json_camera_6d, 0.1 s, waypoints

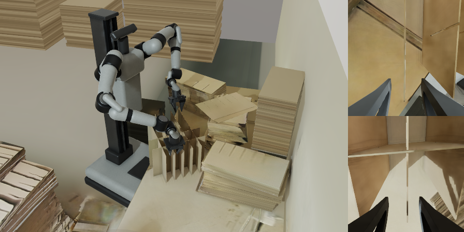R -2 197 1780, -4 76 65, 95 -17 26, 37. L 28 -36 2121, 11 96 27, -95 18 -27, 36. Camera 1361, 0 -83 -56
{"right": {"position": [-0.002, 0.197, 1.780], "rotation": [-0.309, -0.629, 0.713, 0.950, -0.170, 0.262], "gripper": 0.037}, "left": {"position": [0.028, -0.036, 2.121], "rotation": [0.306, 0.224, -0.925, -0.946, 0.182, -0.269], "gripper": 0.036}}

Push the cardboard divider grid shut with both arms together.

{"right": {"position": [-0.001, 0.197, 1.784], "rotation": [-0.304, -0.632, 0.713, 0.952, -0.175, 0.250], "gripper": 0.037}, "left": {"position": [0.027, -0.032, 2.122], "rotation": [0.297, 0.222, -0.929, -0.949, 0.180, -0.260], "gripper": 0.038}}
